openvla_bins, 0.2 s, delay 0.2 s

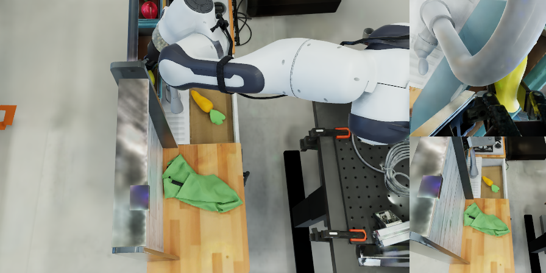R -168 -188 1105, -45 29 84, -71 45 -54, 26. Camera 1148, 0 -33 -94

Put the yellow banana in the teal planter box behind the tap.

128 128 128 128 128 128 0
